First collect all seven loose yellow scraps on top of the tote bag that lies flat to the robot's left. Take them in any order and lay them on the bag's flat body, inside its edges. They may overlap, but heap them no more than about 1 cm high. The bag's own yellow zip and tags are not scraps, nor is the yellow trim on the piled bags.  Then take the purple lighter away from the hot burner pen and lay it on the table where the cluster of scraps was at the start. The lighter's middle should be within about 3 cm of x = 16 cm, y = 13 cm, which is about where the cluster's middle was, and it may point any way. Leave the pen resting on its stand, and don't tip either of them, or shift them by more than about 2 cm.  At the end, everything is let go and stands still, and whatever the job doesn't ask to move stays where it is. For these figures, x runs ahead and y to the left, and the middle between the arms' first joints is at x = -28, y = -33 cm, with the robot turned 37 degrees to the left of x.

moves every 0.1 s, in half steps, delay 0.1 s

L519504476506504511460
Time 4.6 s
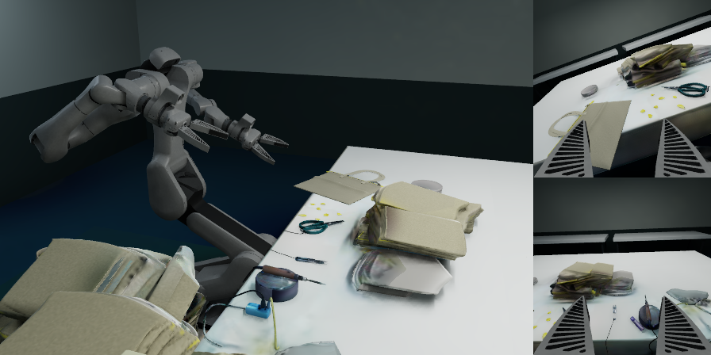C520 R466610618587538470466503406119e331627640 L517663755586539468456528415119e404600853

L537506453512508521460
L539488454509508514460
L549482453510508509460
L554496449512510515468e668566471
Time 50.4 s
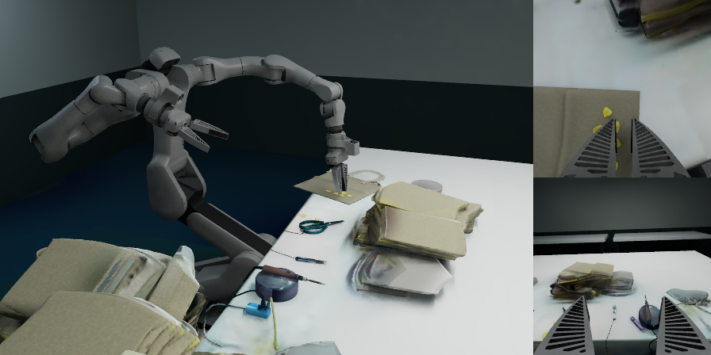C520 R466610618587538470466503406119e331627640 L578698737513598489436500423025e507570779

L462496433
L463498432
L465498430500498500500
L464500428
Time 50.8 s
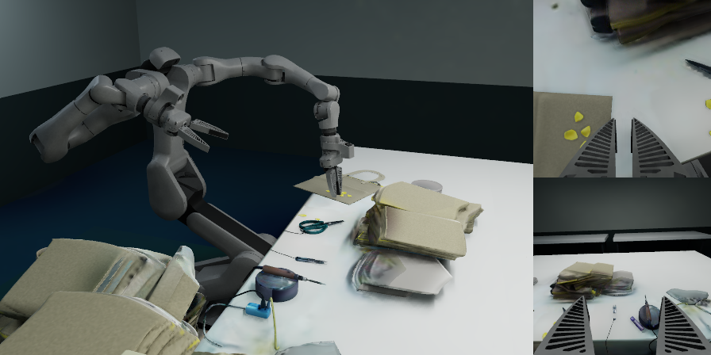C520 R466610618587538470466503406119e331627640 L571697724513598489437500422025e507570777

L464500428
L464500428
L464502428498498501500
L462504429
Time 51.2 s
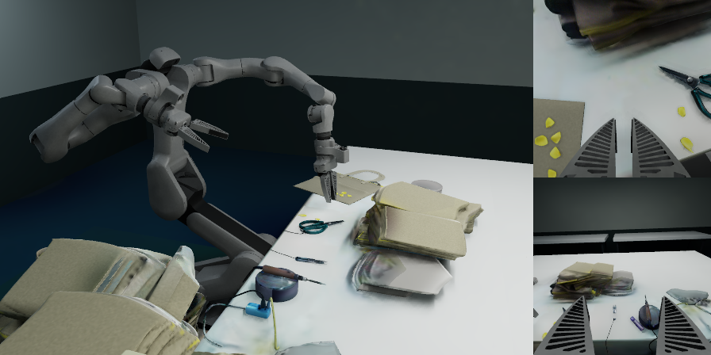C520 R466610618587538470466503406119e331627640 L563697709514599489439500421025e507571769

L462506429
L463508432500498500500
L469508441
L478506455
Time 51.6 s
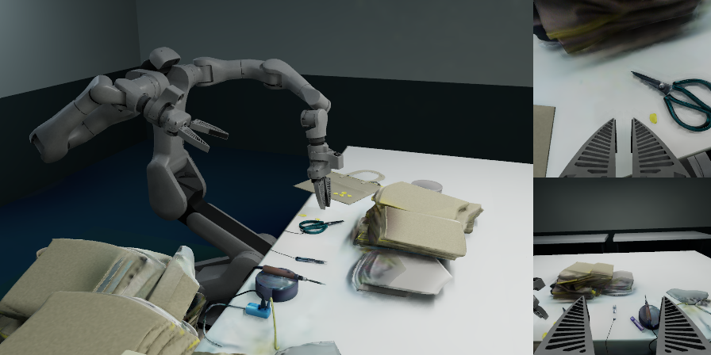C520 R466610618587538470466503406119e331627640 L557699698514599490439500420025e506572763

L483506464
L484506467498498501500e499516485
L484506472e498516488
L484510480
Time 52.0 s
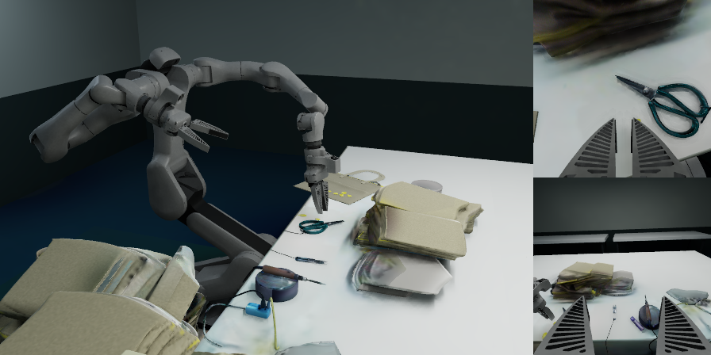C520 R466610618587538470466503406119e331627640 L554700691514598490440500420025e506574759

L490506482
L491504486
L492504490
L495506491
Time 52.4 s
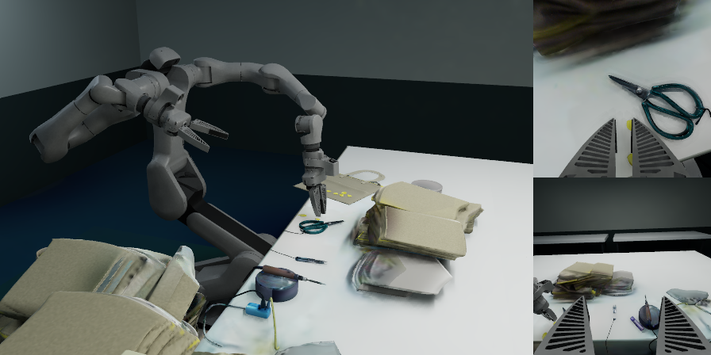C520 R466610618587538470466503406119e331627640 L553702689514598490440500420025e505575757

L495508491
L495508491
L495506491
L495504493
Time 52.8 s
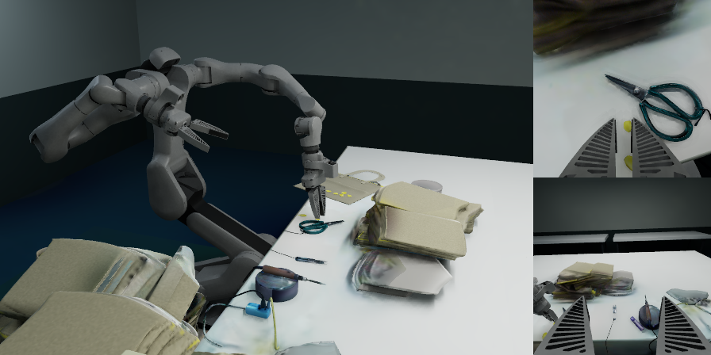C520 R466610618587538470466503406119e331627640 L552703688514598490440500420025e505576756

L498502494
hold
hold
hold
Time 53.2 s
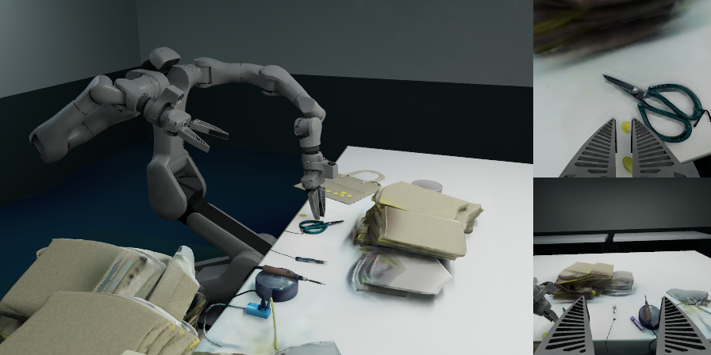C520 R466610618587538470466503406119e331627640 L552704687514598489440500420025e505577756

hold
L497502497
L494504496
L495504498
L496502499
hold
L501502502
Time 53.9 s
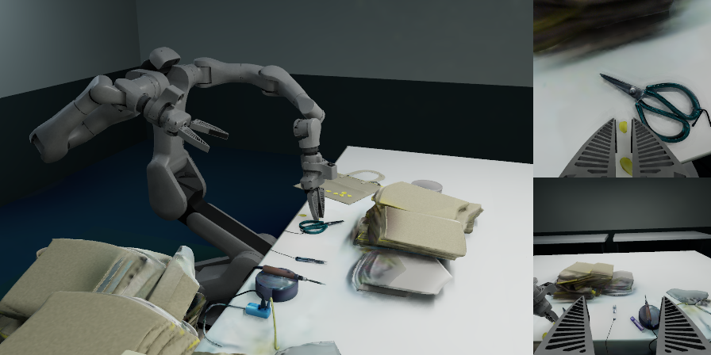C520 R466610618587538470466503406119e331627640 L551704686514598489440500420025e505577756

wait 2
L503502501
L501502502
hold
Le497496492
Le497496492
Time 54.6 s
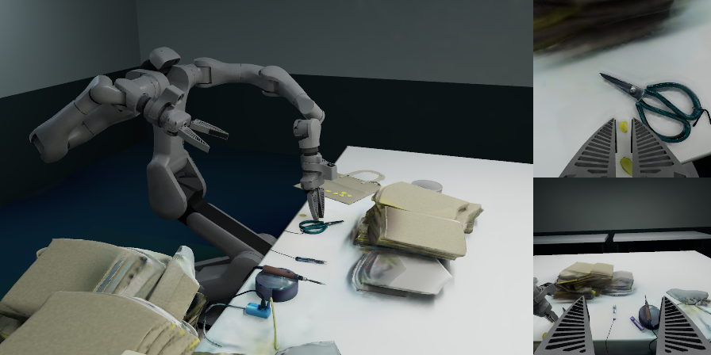C520 R466610618587538470466503406119e331627640 L551705687514598489440500420025e505577756

hold
hold
hold
L499500498501498502495
L499500498501498502495
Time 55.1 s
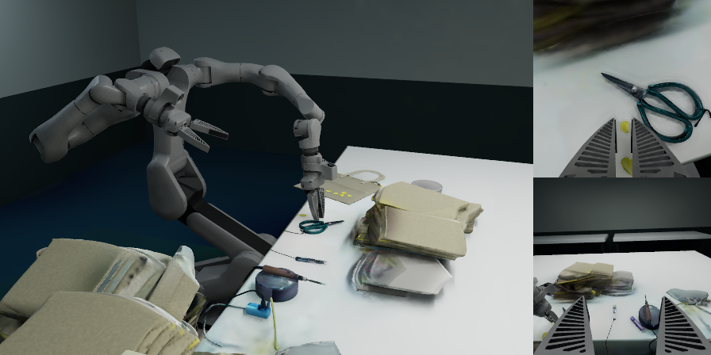C520 R466610618587538470466503406119e331627640 L551704686514598489441500419023e505577755

L497502499500500500492
L496502501500500500492
L503500503500500500493
L503500501500500500495
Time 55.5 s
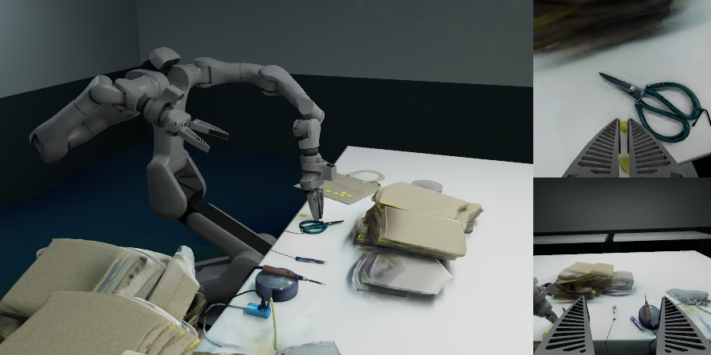C520 R466610618587538470466503406119e331627640 L551705686514598489440499420012e505577755

L500500500500500500495
L500500500500500500495
L500500500500500500495
L507486521500500500495
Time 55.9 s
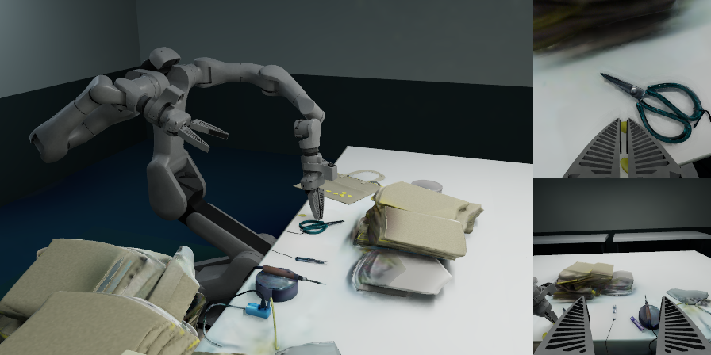C520 R466610618587538470466503406119e331627640 L551705687514599489441499419009e505576756

L517470541500500500506
L526470561
L528480568
L529486570
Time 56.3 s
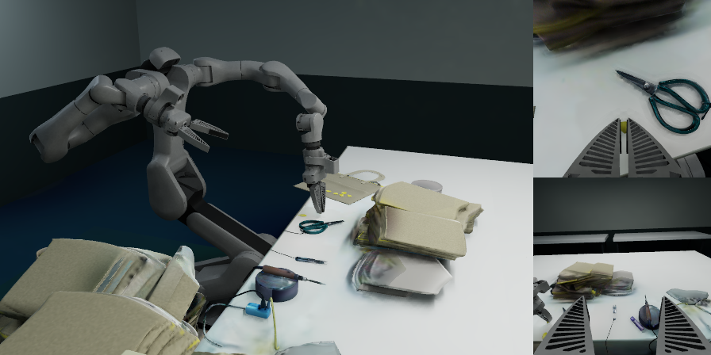C520 R466610618587538470466503406119e331627640 L554701695513599489440499420009e506573762

L529488570
L530490572
L529492570e505504557
L527494571e503506556
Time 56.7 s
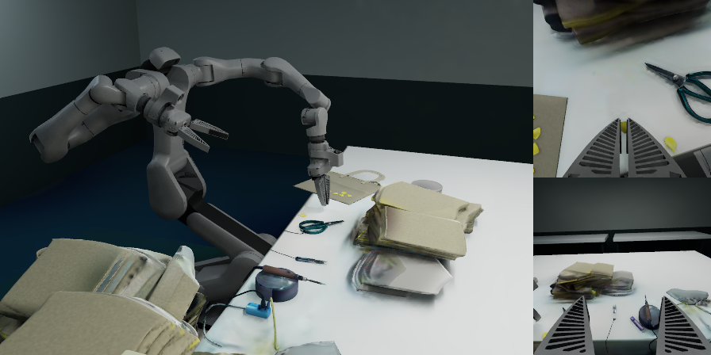C520 R466610618587538470466503406119e331627640 L560698708514598489440500420009e507571773

L522502575
L523500570
L527498569
L527498571
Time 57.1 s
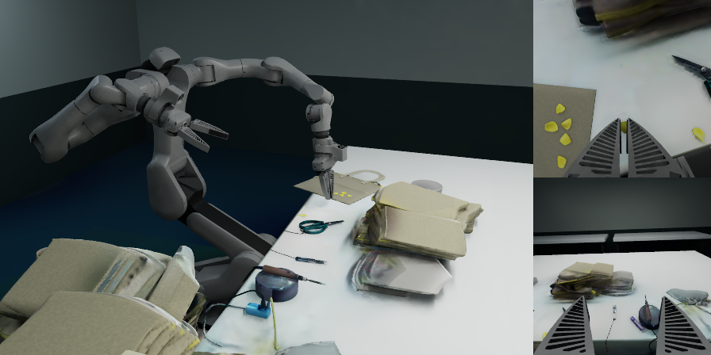C520 R466610618587538470466503406119e331627640 L565698722514598489440499420009e507571782

L525498572
L526500574
L528502573
L527502569
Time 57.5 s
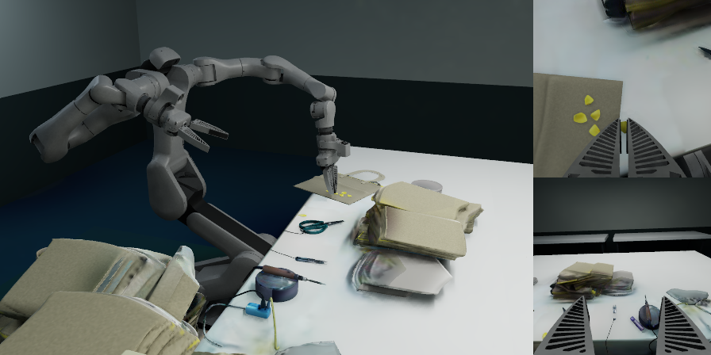C520 R466610618587538470466503406119e331627640 L570698736514598489440499420009e507571789

L515500543
L513502538
L517504541
L515504541
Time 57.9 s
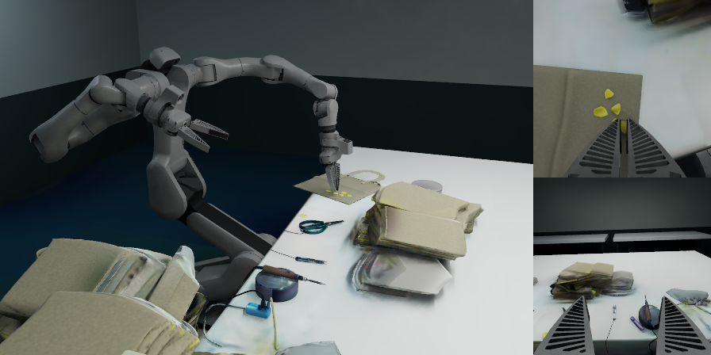C520 R466610618587538470466503406119e331627640 L573699745514598489440499420009e506571792

L511502532
L510502528
L507502519
L507502514e500490494
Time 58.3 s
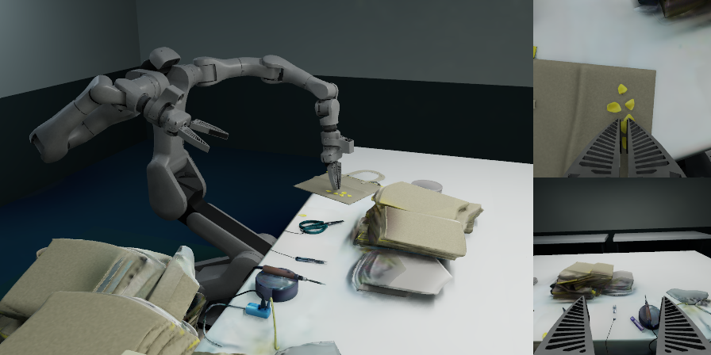C520 R466610618587538470466503406119e331627640 L575700751513599489440499420009e506571794

L507504514e501490491
L513494500
L509498501
L506504506
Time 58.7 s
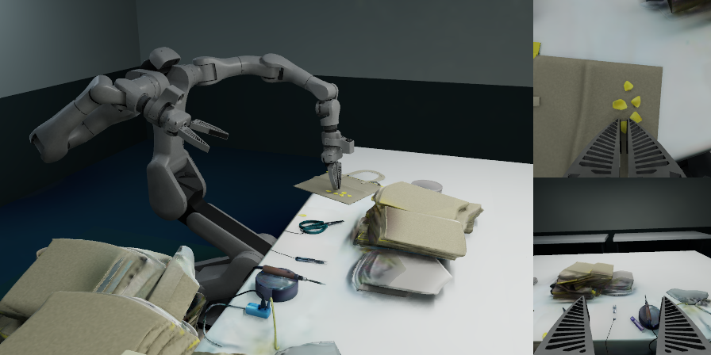C520 R466610618587538470466503406119e331627640 L575701753513599490441499420009e506570793

L508504510
L506504511
L505504507
L504502505
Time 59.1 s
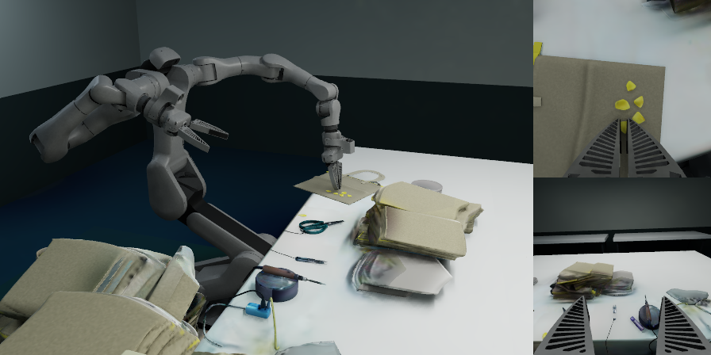C520 R466610618587538470466503406119e331627640 L576701754513599489440499420009e506570793

L503502503
L503502503
hold
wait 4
L500498500500500500520
